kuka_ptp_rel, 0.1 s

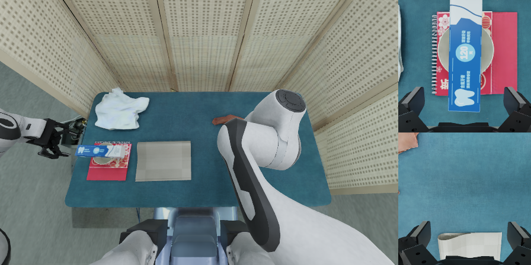R joints -25 -21 31 -143 22 123 36, 426 -173 272, 0 14 -99, -100 -1 0, 84. L joints 22 8 17 -121 -16 118 92, 433 544 211, 0 -26 -97, -100 -1 0, 85. Camera 234 -24 877, 37 0 -93, 1 -100 1

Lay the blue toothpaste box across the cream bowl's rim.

END
